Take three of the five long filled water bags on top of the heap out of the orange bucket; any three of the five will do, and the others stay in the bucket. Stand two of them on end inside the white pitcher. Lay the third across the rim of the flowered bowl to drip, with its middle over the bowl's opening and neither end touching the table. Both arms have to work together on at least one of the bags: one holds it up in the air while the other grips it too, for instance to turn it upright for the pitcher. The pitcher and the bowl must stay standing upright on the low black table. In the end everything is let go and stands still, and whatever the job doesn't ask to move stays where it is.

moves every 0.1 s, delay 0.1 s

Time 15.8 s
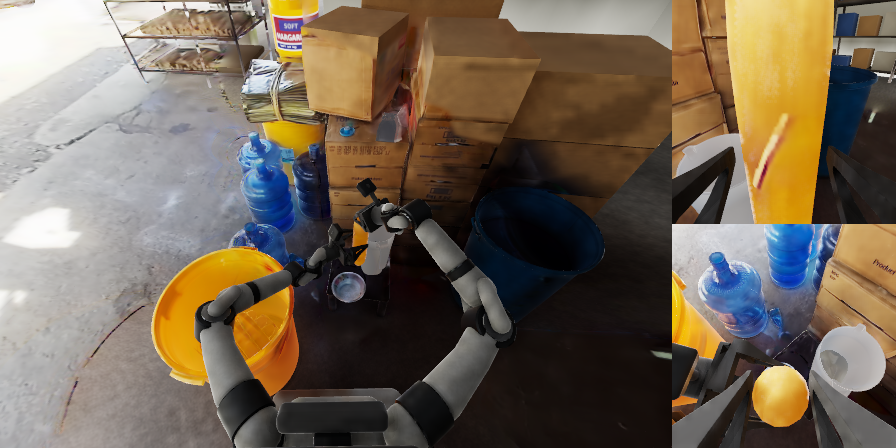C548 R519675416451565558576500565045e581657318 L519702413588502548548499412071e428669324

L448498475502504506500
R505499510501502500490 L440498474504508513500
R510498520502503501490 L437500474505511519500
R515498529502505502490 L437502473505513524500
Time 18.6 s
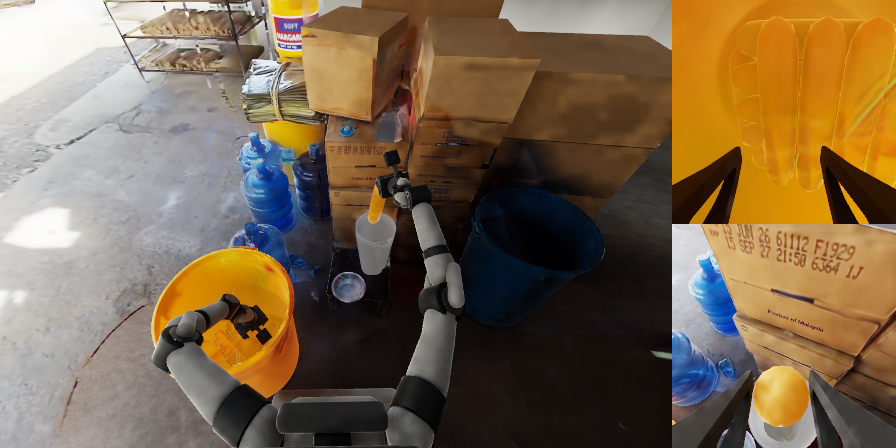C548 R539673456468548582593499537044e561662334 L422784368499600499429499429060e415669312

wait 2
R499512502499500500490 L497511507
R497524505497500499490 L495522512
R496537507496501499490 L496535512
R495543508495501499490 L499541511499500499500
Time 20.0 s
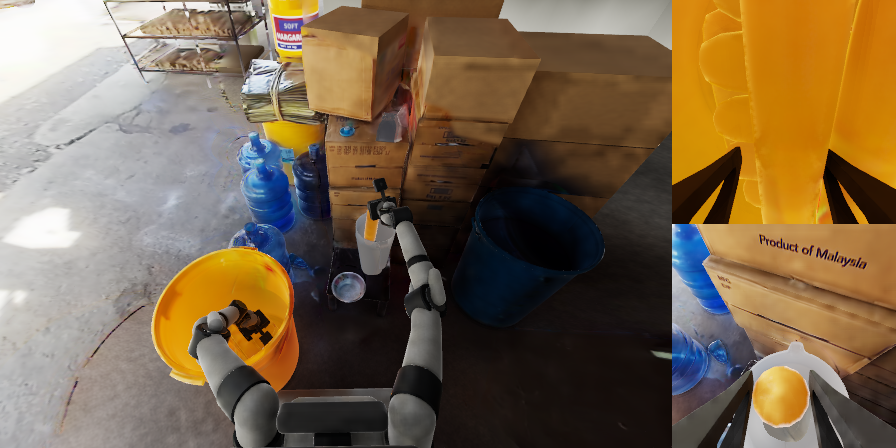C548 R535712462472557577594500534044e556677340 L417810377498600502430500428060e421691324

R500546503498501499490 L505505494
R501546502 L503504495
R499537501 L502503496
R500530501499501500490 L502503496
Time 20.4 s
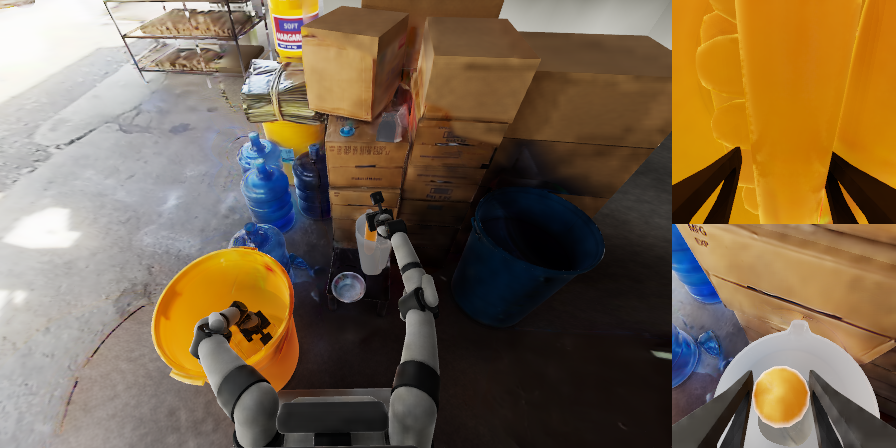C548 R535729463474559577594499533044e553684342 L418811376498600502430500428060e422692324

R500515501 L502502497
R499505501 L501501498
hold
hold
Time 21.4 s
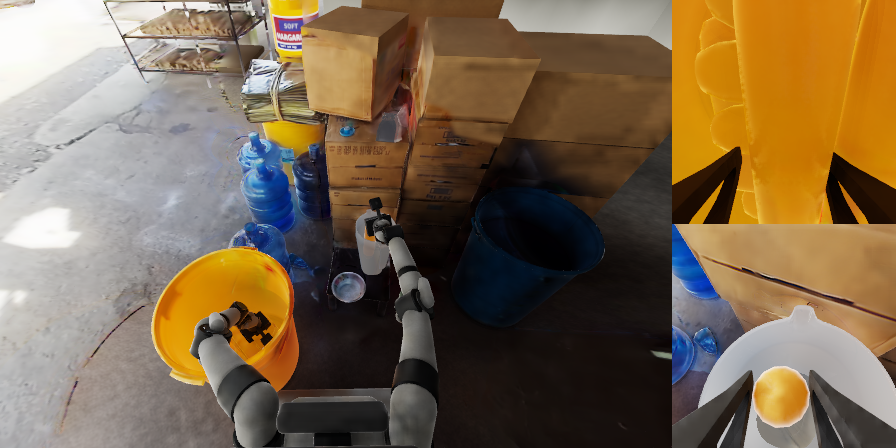C548 R535734464475559577595499532044e551687343 L417812375498600500430499429044e422693324

R493516500 L502499502500500499460
R491520499 L502499502500500499460
R494513499499500500505 L503500501500500499460
R497505499 L502500501500500500460
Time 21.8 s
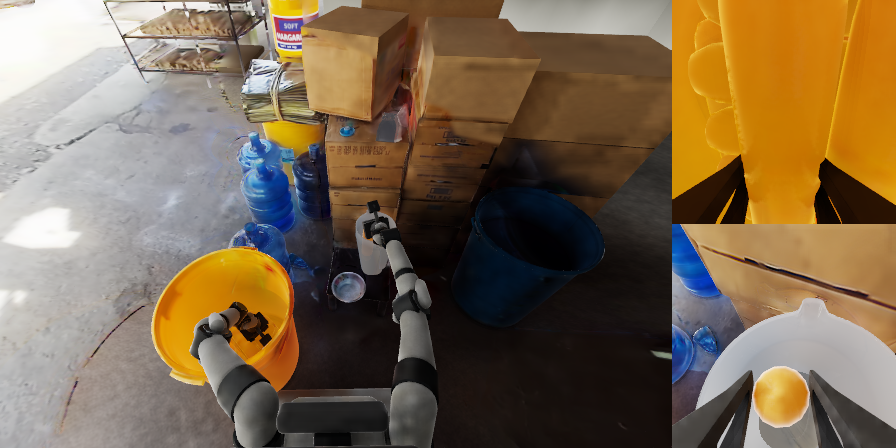C548 R533739463475559576595499533044e550688343 L417812375498600500430499429041e422693324

L501500502
L501500502
L503500501
R499501500500500500514 L500488503
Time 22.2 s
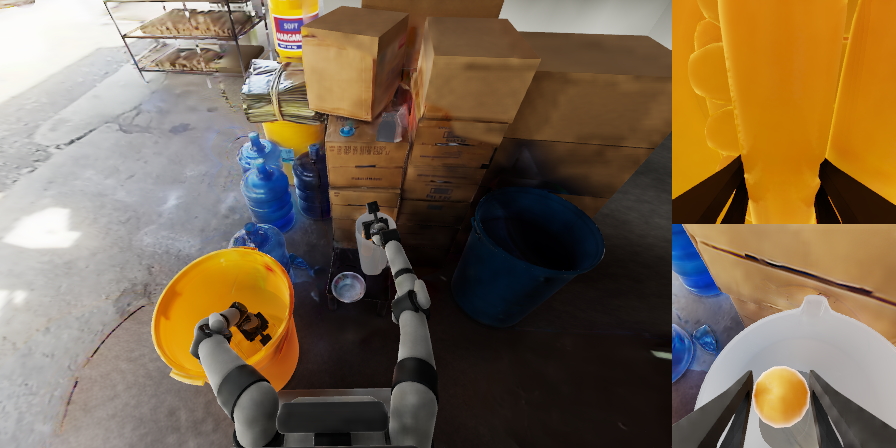C548 R533739463475559576595499533046e550688343 L418812375498600500430499429041e422691324

L496476506
L494465507
R500503499499500500496 L485458511
R501505498 L480451509502498501490
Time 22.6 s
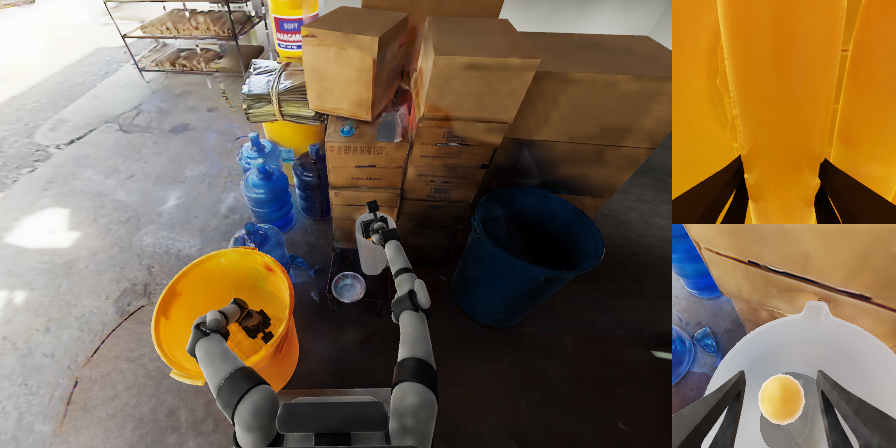C548 R532737464474558577594499533054e550688343 L419801377501600499429500430041e420684322

R502506498 L481446507
R504495493 L486439504501497499490
R505484489 L488433504501496498490
R510465481500499499500 L487430503501496498490
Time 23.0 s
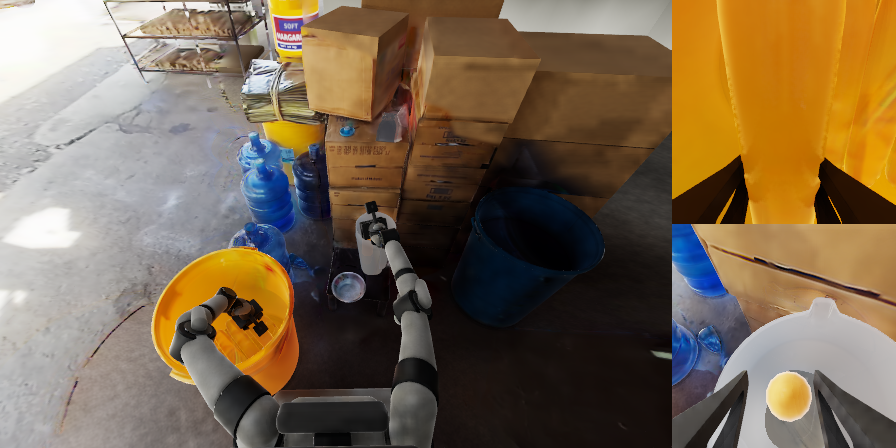C548 R530736461472560575594500534052e555687341 L417783377504600498430501428041e417673316

R513451475501498499500 L485430502501496498490
R511449467500495498500 L486431500501496497490
R510451463499493498500 L488431500501496497490
R507452460498492498500 L489430502502496497490
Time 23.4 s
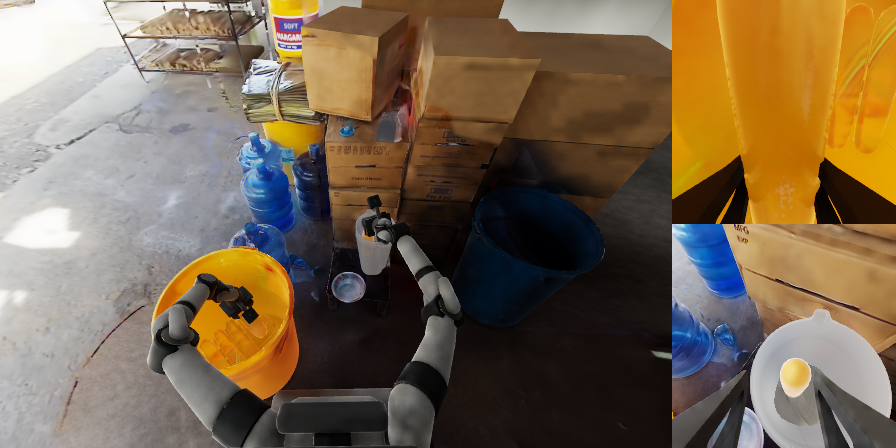C548 R531717449467560573591500541052e571680334 L414758376508600497433503426041e415661308

R506450460498492498500 L491429502502497497490
R504449460499492498500 L496429503502496495490
R501450459499492498500 L499429504501494494490
R501452459499492498510 L508430508501492491490
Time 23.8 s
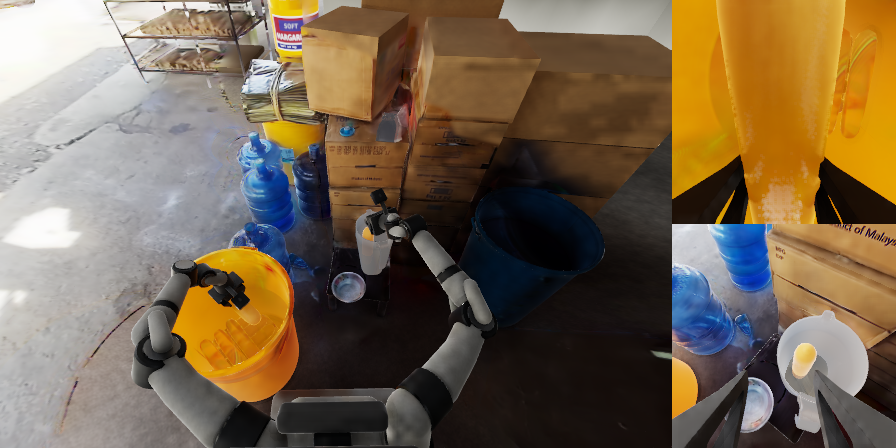C548 R531694431459562567585499553054e582667322 L416729376518598496438508422041e415653300

R500452459499493499510 L517433510501491489490
R500451459499493499515 L531439513500490486490
R500449459499493499510 L538444515499488484490
R499449462499494500513e506480478 L548453517499487482490
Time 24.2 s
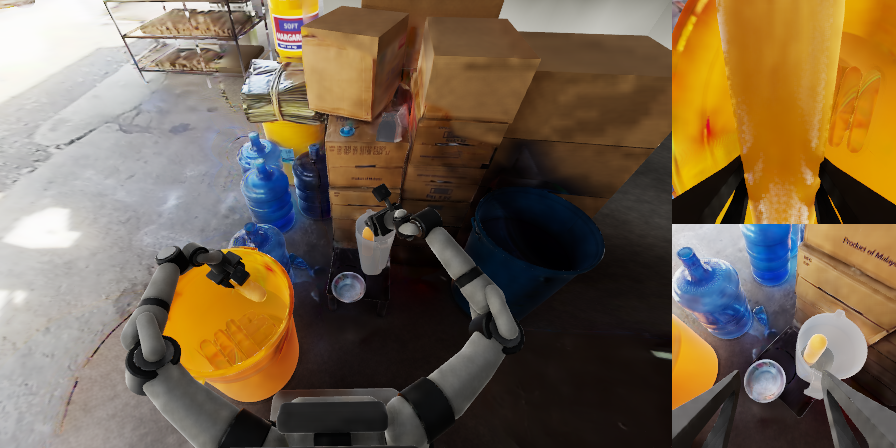C548 R530678417454564562580499560069e586658314 L426710381535594498450517415041e416650298

R499453464500495500509e504482480 L555459518498487480490
R499468472499496499508 L561467520498487479490
R500478480499497499505 L563470521498487478490
R500488490 L565477522498486477490
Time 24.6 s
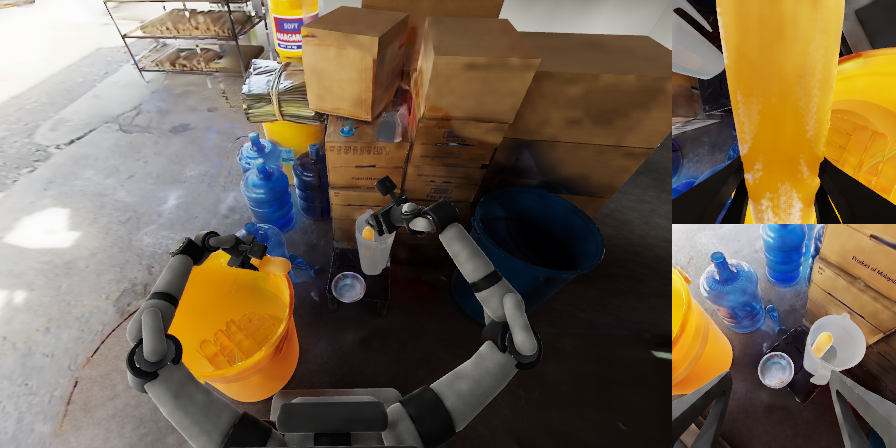C548 R530663405451564559576499565080e587652307 L453697390564577504476524406041e418648300

R500496496 L566481523498485475490
R500501498 L566490523497484475490
L564496522497484475490
L564500522497484475490
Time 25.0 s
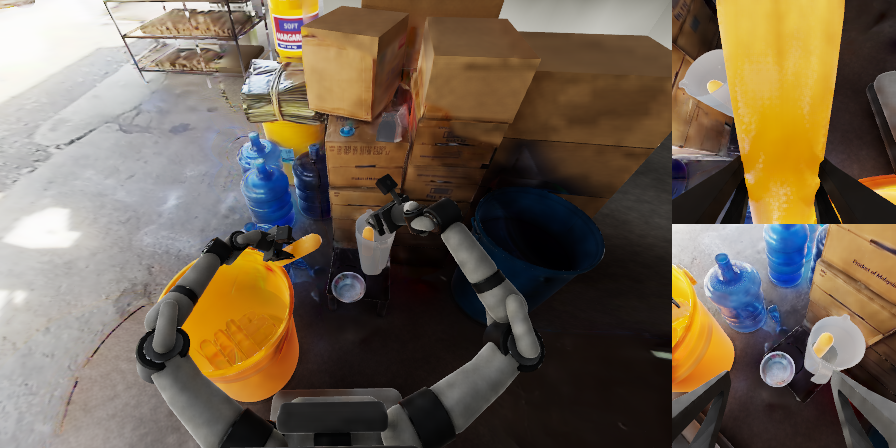C548 R530662405451564559576499565080e587652307 L480696400584551518507524403041e420651306

L564502522497485474490
L564505523497485474490
L564507522497485474490
L562506520497486475490
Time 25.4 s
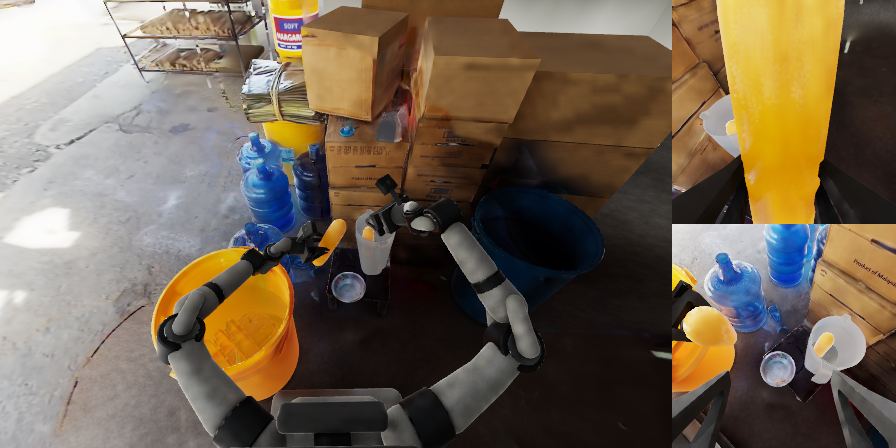C548 R530662405451564559576499565080e587652306 L502700409591525534532514406041e424658315

L560504519497487476490
L545501515498490481490
L532499511499493486490
L511495509500495493490
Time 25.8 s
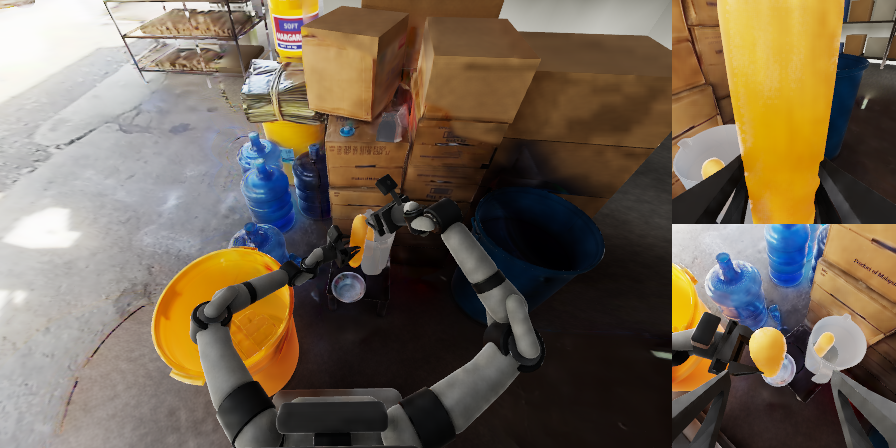C548 R530663404451564559576499565080e587652306 L524704413590504544544500410042e430669326

L497491509501496497490
L493490507502497499490
L494490506502498499490
L494490506
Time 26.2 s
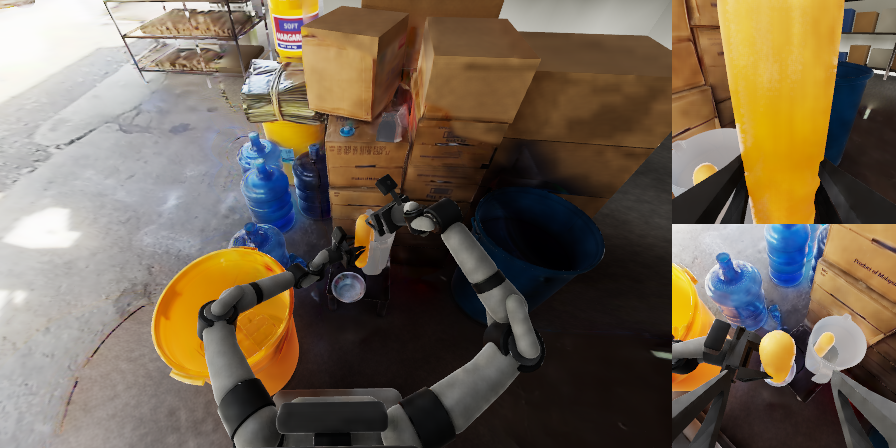C548 R530663404451564559576499565080e587652306 L524703414588502547547499412042e431671328

L495491504
L497494502
L500497500
hold
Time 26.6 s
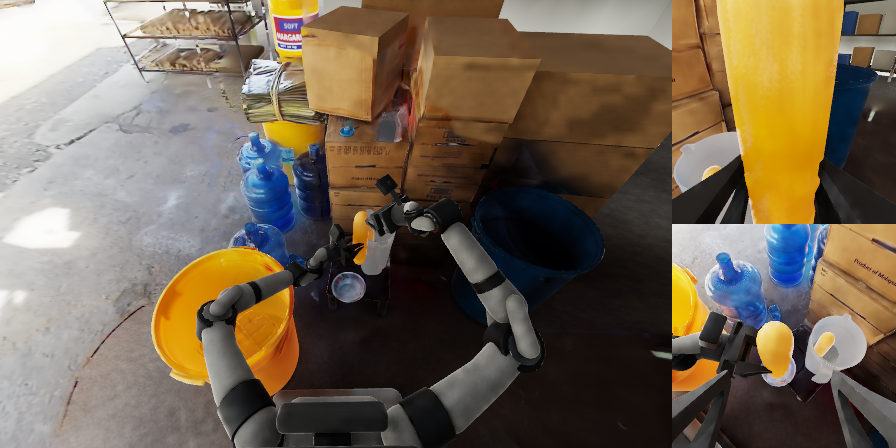C548 R530663404451564559576499565080e587652307 L523702415588501548548499412041e431670328

hold
R493508507498500499500
R486516514497500498500
R477522521496500497500
R477528524495500495500
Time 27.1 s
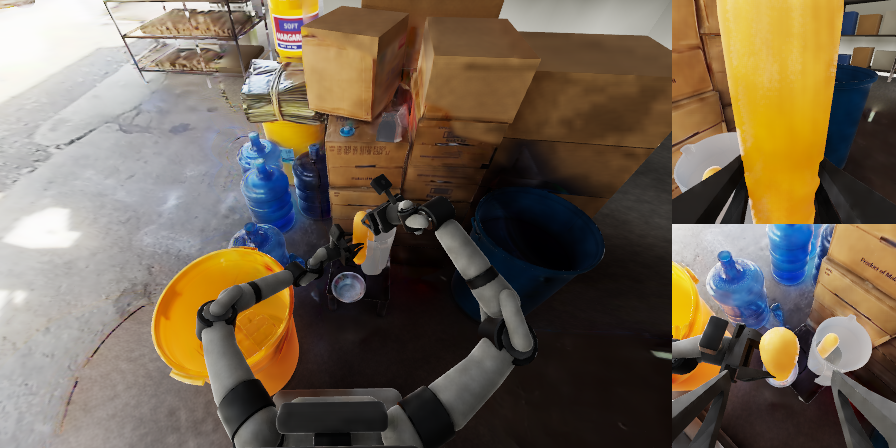C548 R525666408451567556575500566080e583653312 L523702415588501548548500412041e431670328

R480526522496500496500
R481522517497500497500
R490513510
R499506506
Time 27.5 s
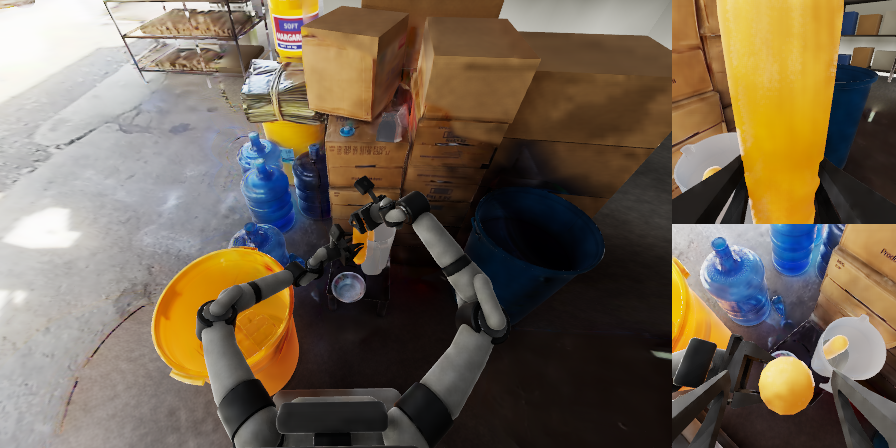C548 R517674414454571552575500566080e577655320 L523702415588501548548500412041e431670328

R503502503500501499460
R504501503500501499460
R503501502500501499460
R500501500500500500460
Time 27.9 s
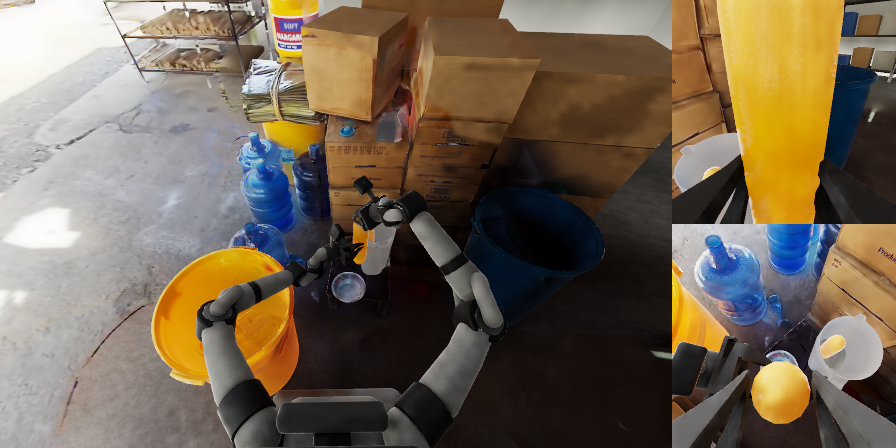C548 R519674415455572553576499565045e576655321 L523701415588501548548500412042e431670328

R500501500500500500460
R500501500500500500460
R500501500500500500460
hold
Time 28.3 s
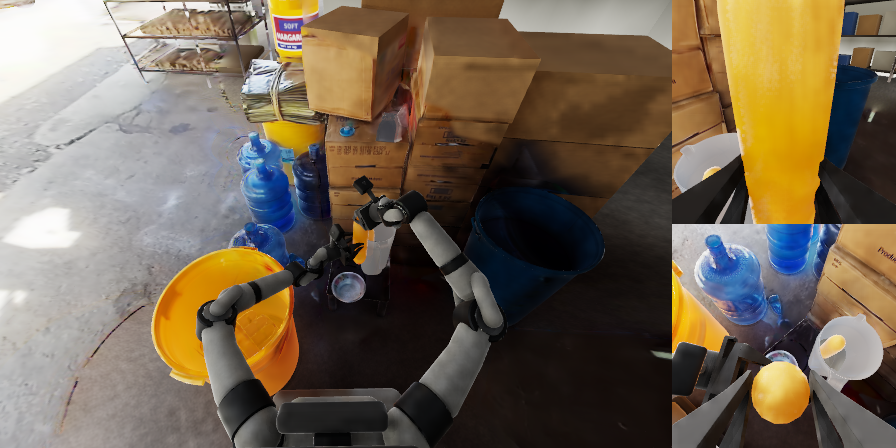C548 R519674415455572553576499565045e577655321 L523701415588501548548500412041e431670328

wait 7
L500500500500500500531
L500500500500500500531
L500501500500500500527
R500494501 L499507499499500501508
R498489501 L499509499
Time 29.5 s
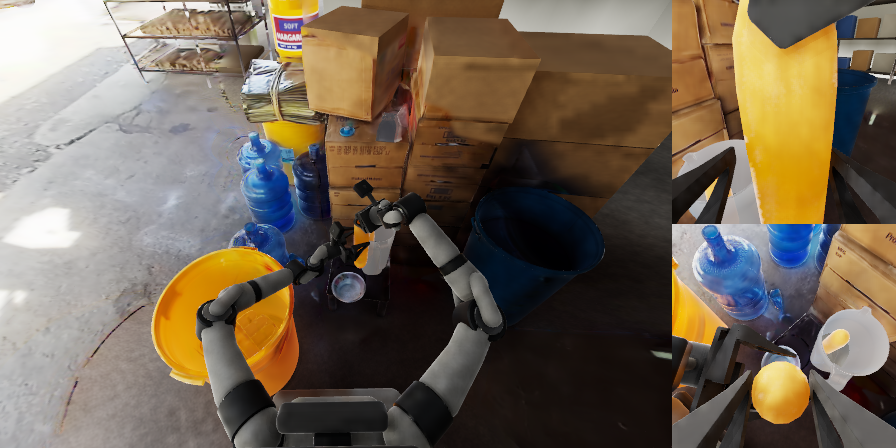C548 R519678415456574551576500565045e577656321 L524699416588499548548501412070e431670328

R498489501 L499508499
R499492501 L499506500
R500496501 L499504500
hold
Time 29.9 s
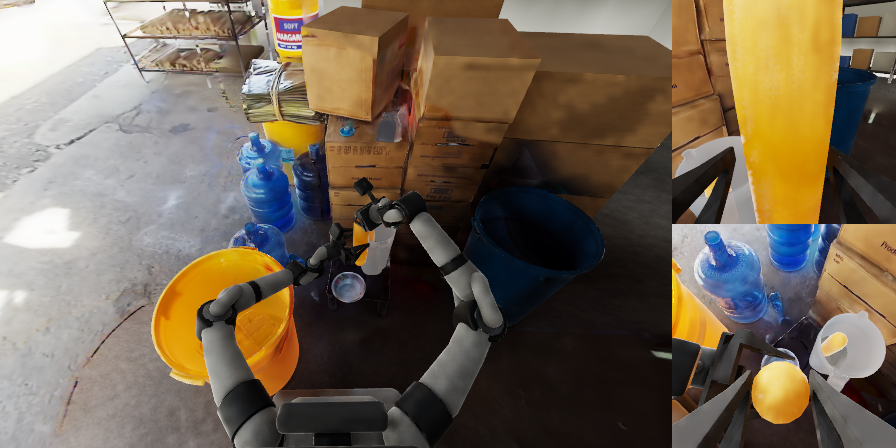C548 R519676415455573553576499565045e577655321 L523700415588500548548500412070e430670327

L488501494
L477500488
L458501480501501503500
L448497475502503505500
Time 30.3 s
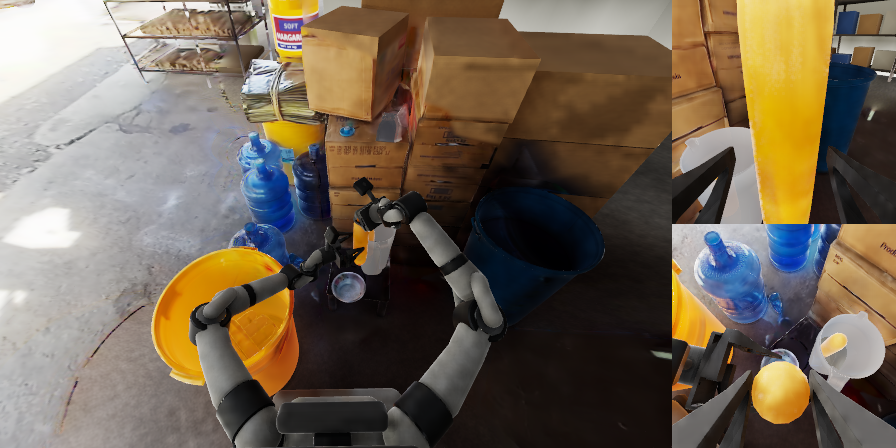C548 R519675415455572553576499565045e576655321 L513703409588503547547500412070e424666320

R508499509501503501490 L440497472503507512500
R515498517501505501490 L438499472504510517500
R523498526502507501490 L437499472505511520500
R525500528502507502490 L439501471505512521500
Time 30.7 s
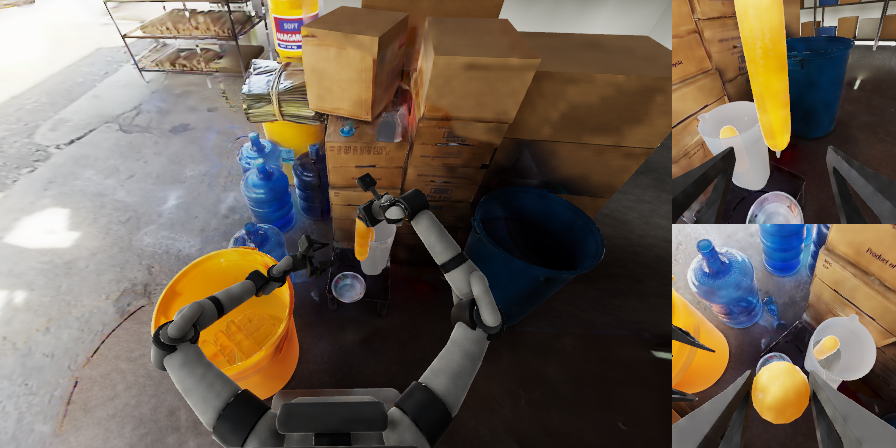C548 R524674421458571557579498561045e575656322 L492703399591519536534512407070e416659307

R524501529503508502490 L439503470504513522500
R523502528502508502490 L438503472504512522500
R522503527503509502490 L435503474504511522500
R522502527503509503490 L436503473504512522500
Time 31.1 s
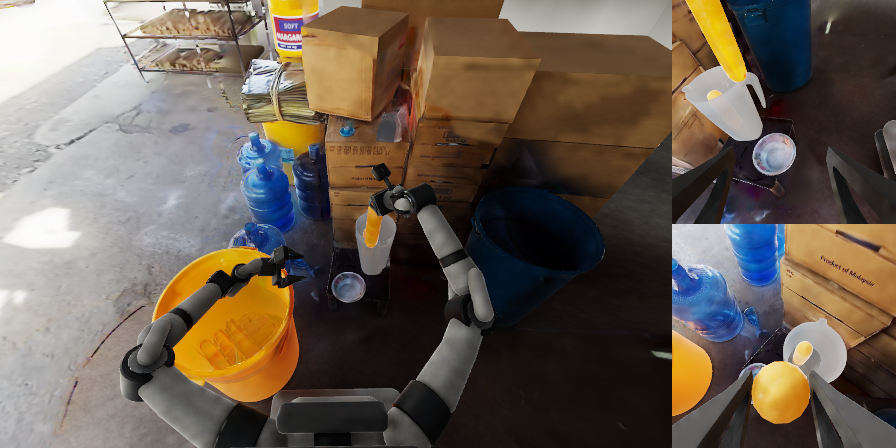C548 R535672434464566566587498550045e572657325 L465707384585549518507523403070e411653293

R523503527504511502490 L438502472505513522500
R522504527504511502490 L438502472505512522500
R522505526504512503490 L438506472504512522500
R520504526504512503490 L437508472504513522500
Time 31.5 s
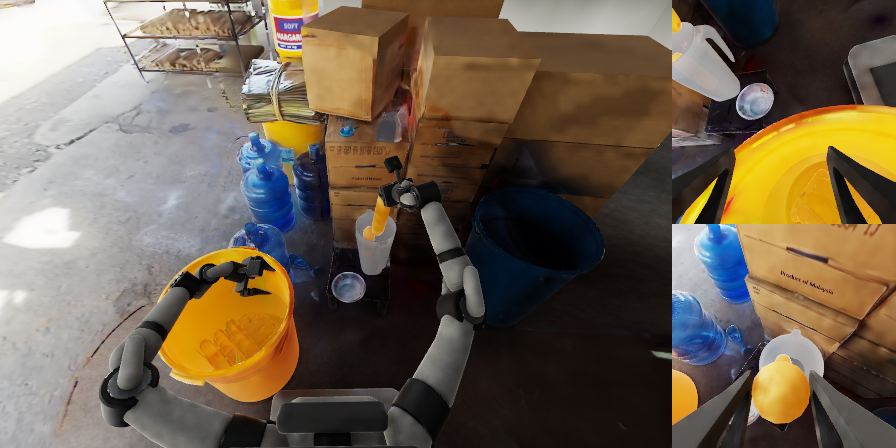C548 R544672444472559575594499535045e568659329 L441710372568573506481526405070e410651284

R518504522504511502490 L440517473504514523500
R515504519503509501490 L442525474504513523500
R507504510501504501490 L451539478503513522500
R499503503 L457547482503512522500
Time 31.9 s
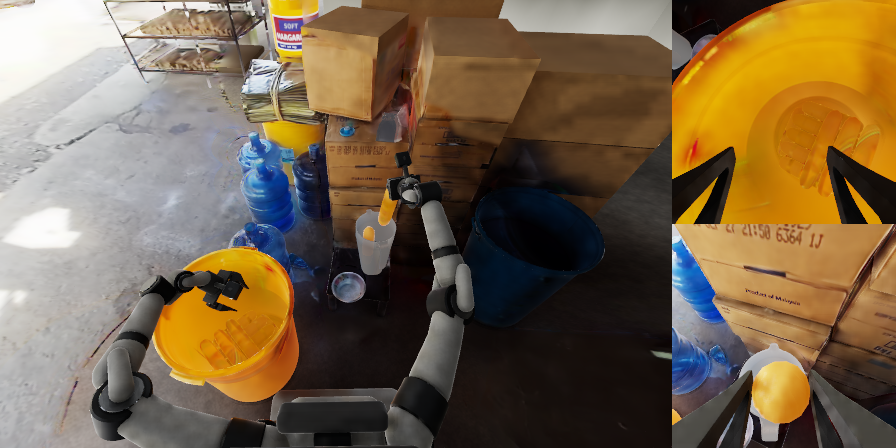C548 R550673451480556580597499525045e565660331 L421719363545589500458521412070e409651282

R496500500 L471556489503511518496
R497500500 L482561494502511516500
R498500500 L492564499502509513495
L497566502502507511500
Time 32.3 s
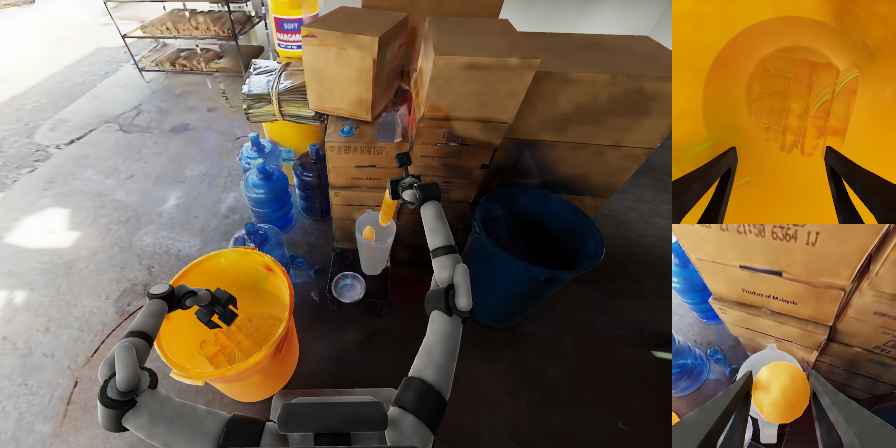C548 R550673451479556580597500525045e564660332 L410746360519598500441511420066e409655289

L503567502501507510500
L504568502500508510500
L504564502501508509495
L503561502501507509495
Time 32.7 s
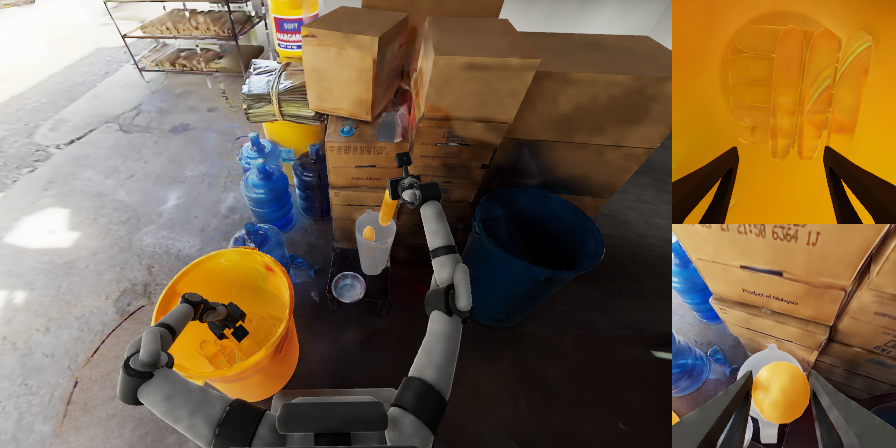C548 R550673451479556580597500525045e564660332 L410769361507600500434504425063e409661298

L501546501500505507500
L503533501500504504500
L499515503501501502500
L498504503
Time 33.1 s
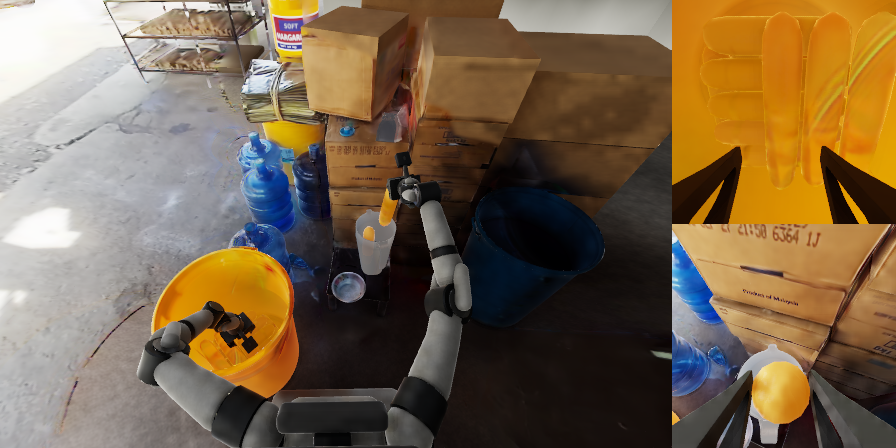C548 R550673451479556580597500525044e564660332 L412783361500600499430499429060e411667305

L498499502
L498499502
L499499502
L499500502
L499500502
L499499502
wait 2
R499512502499502499490 L498511505
R498523505498504499490 L495522510
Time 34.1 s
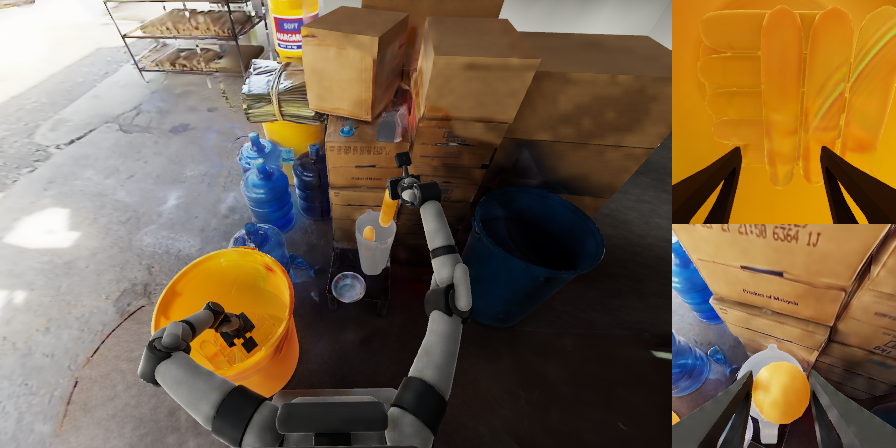C548 R550674451481556580597499524044e564661333 L409785363499600501431500428060e411671308

R497537507496505499490 L495535510500502500500
R496544508495505500490 L498541509
R496546508495505500490 L501539505
R498545507495506500490 L504535500
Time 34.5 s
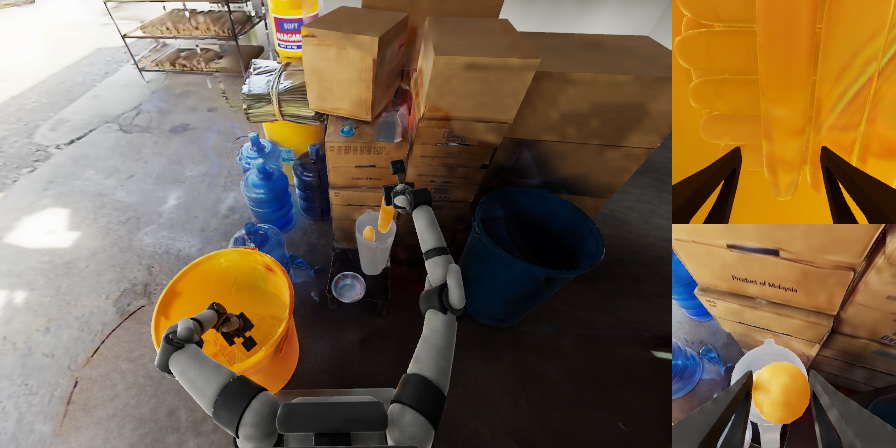C548 R548687454486560579598499519044e562665335 L406798367498600502430500428060e413679314

R499544506495506500490 L505530498
R498544506496506500490 L504528498
R497544506497505500490 L504526498
R499545505497505500490 L504524498
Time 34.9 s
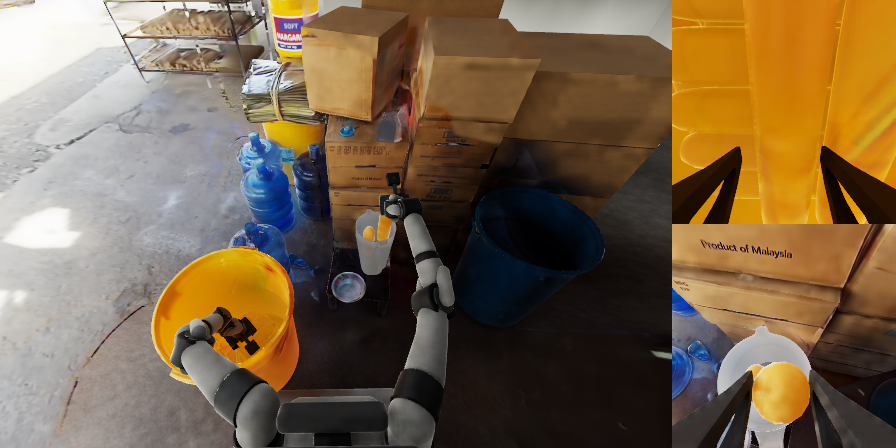C548 R547705457493564576600499510044e558673339 L406809368499600502430500429060e415688318

R500546503497506500490 L504516496
R501546503497506500490 L505510494
R500546502497506500490e488514506 L505505494
R498545502498506500490 L505505495
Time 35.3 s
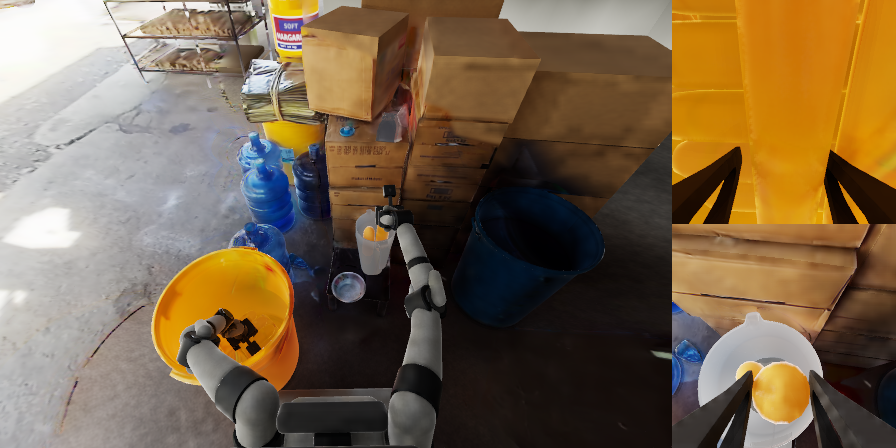C548 R547719458498566575600500503044e555678341 L407811368499600502430501429060e416691319

R499538501498505499490 L504504495
R498533500498503500490 L504504495
R498517500 L503503496
R500507500e493497501 L502502497
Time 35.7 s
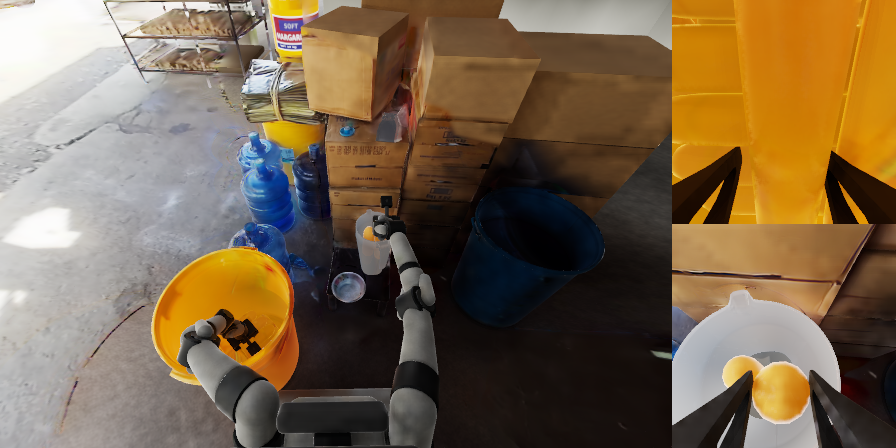C548 R547731458502567574600499499044e551682342 L407811368499600502430501429060e416691319

R502502500e494495500 L501501498
hold
hold
hold
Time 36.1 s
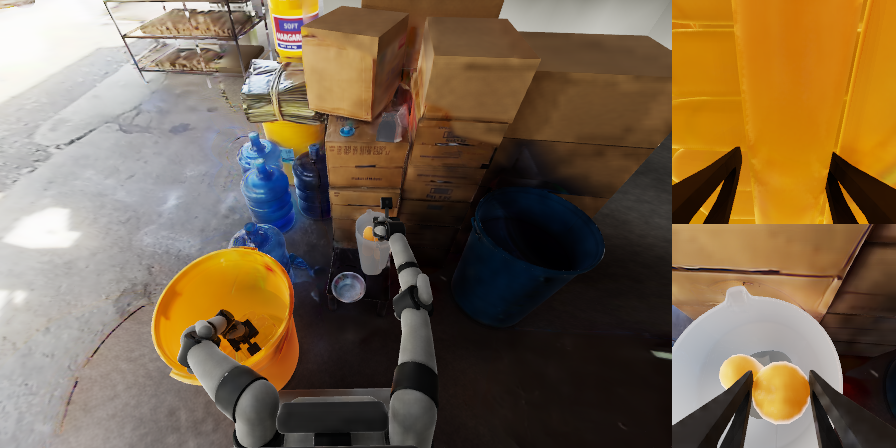C548 R547732459502567574600499498044e550681342 L407812367499600501430500429060e416692319

hold
R500506501 L499500500500500500460
R501513501 L500499500500500500460
R502519501 L501499502500500500460
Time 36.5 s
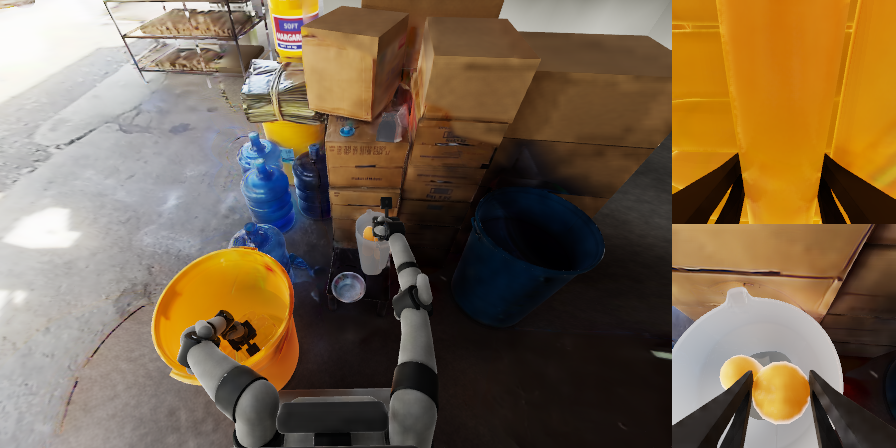C548 R546732459502566575600498498044e549682342 L407812367499600500429499429041e416692319

R503523500e490504503 L502499503500500500460
R503518499499501501505e491501502 L501499502500500500460
R503514496 L501499502500500500460
R503508497 L501499502
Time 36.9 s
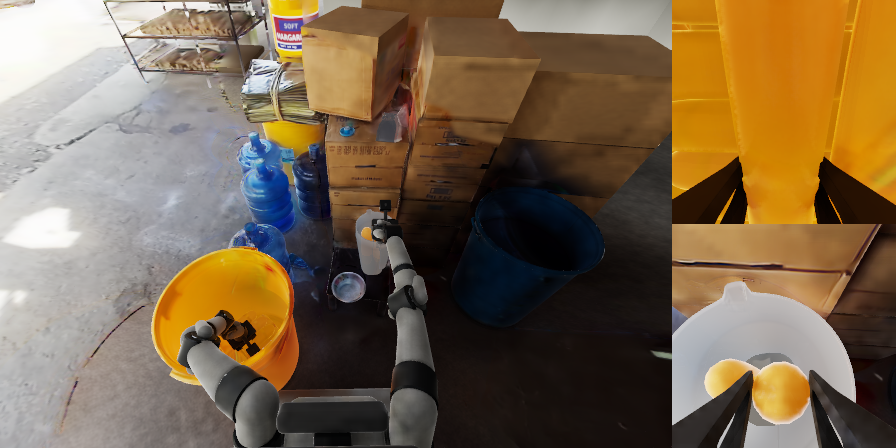C548 R546737460502566575600499498044e547682343 L407812367499600500429499429041e416692319

R503504498 L501499502
R503504499 L502500502
R503503499499500500514 L500488503
R503504498 L499476505
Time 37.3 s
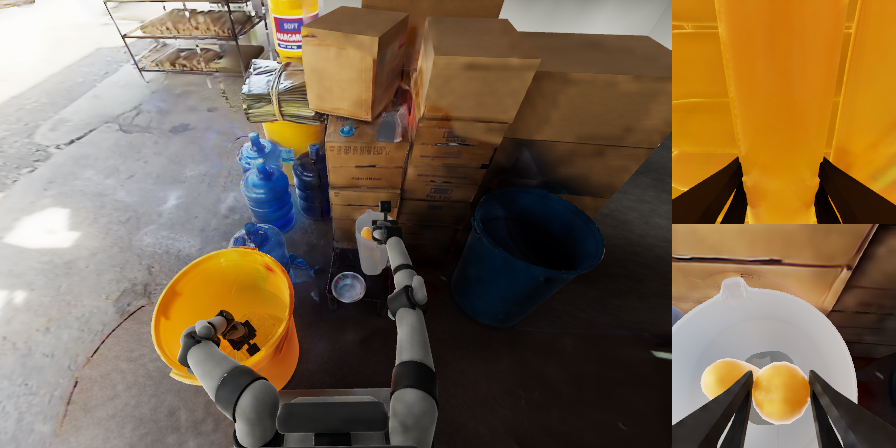C548 R547737460502566575600500498048e546682343 L407812366499600500429499429041e416690319

R501504498 L495465507
R500504499499500500496e492496501 L485459509
R500503499e491496501 L482453507502498502490
R498503499 L485448505
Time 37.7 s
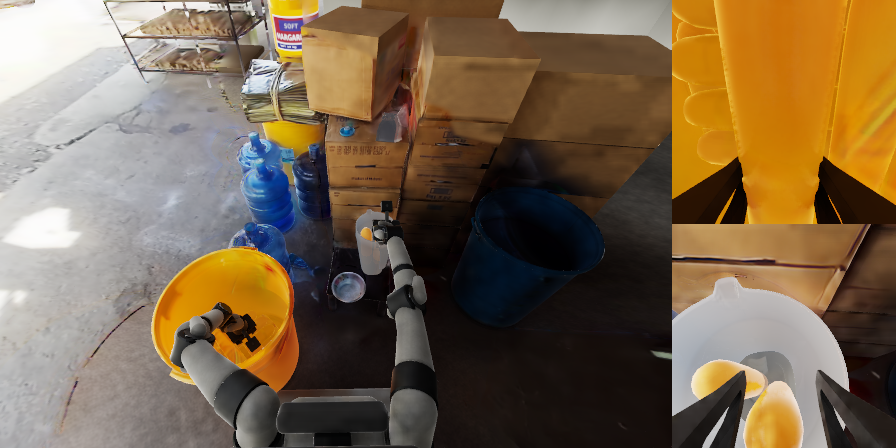C548 R547737460502567575600499498052e543679343 L407796369500600500429500430041e414679315

R499491494 L492441504502498500490
R500481488 L493435506503498500490
R504461478500495499500 L492431505503498500490
R504448476495488500500 L491431504503497500490
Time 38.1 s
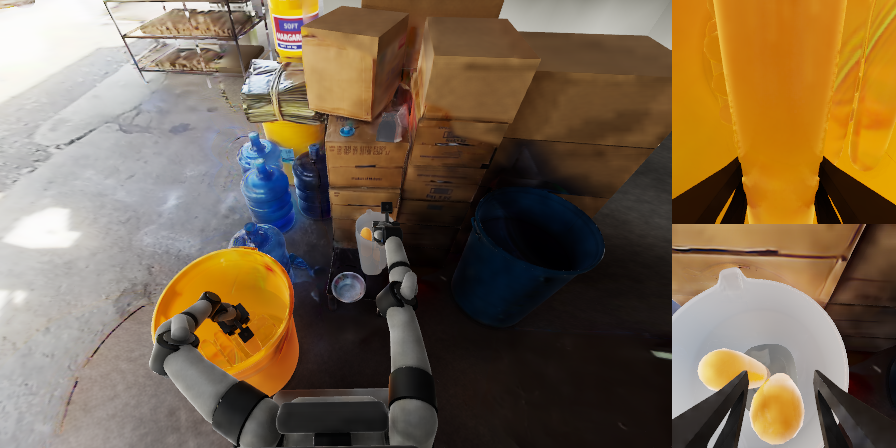C548 R548733454500568573600500500052e537671341 L407775370501600501429501429041e412668309

R500463484496491499500e500457489 L492457502502498500490
R498484495499497500500e510475496 L493483501
R501504497e508490499 L495499498
R500506497 L496501497
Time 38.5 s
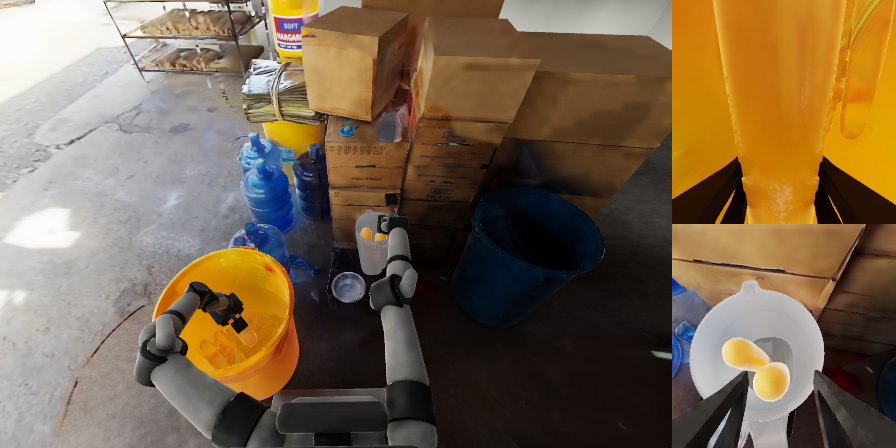C548 R549722451495571570600500508052e533660337 L406765370502600502430503429041e412662304

R500505498 L496498499
R498505498 L497498500
R499504498 L498498500
R498503499 L499499500
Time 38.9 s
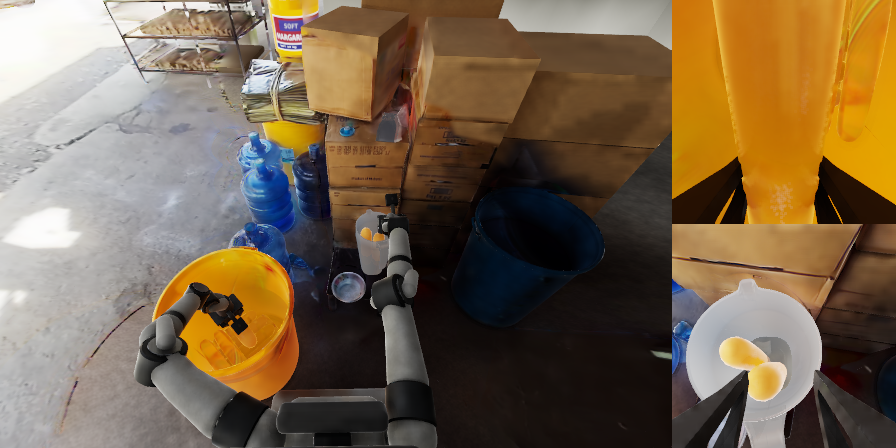C548 R549722451495571570600500508052e534660338 L406765370501600502430503429041e412662304

R498502499
R498502499
hold
hold
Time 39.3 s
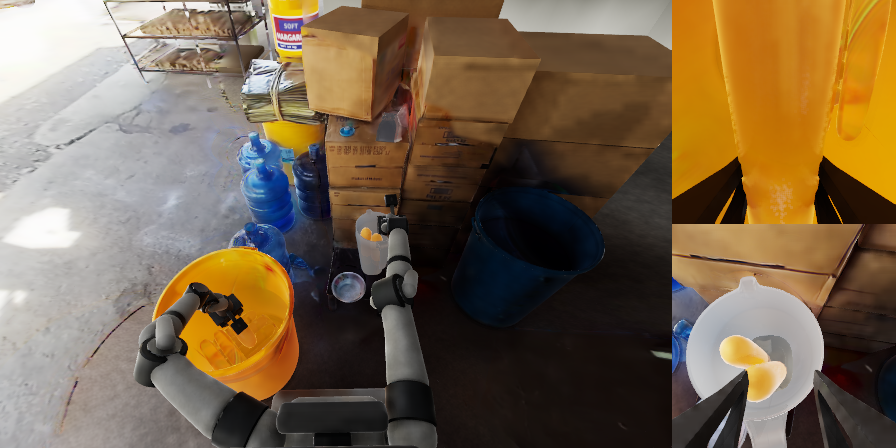C548 R549723450495571570600500508052e534660338 L405765370501600502430503428041e412662303

hold
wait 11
R503496499 L500490500
R505493498499500499500 L499479501501499500490
R511485495497502499500 L500465502
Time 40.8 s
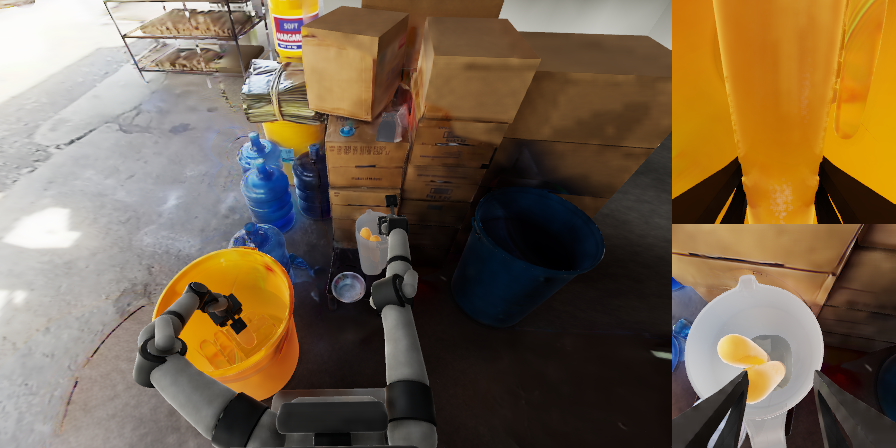C548 R549723450495572569600499508052e534659337 L404761370500600502431502428042e412660301

R515478493496503498500 L501457503503499499490
R521469492496503498500 L502449503503500499490
R522466490496504497500 L502444503503500498490
R526469484494505497500 L507439506504499497490
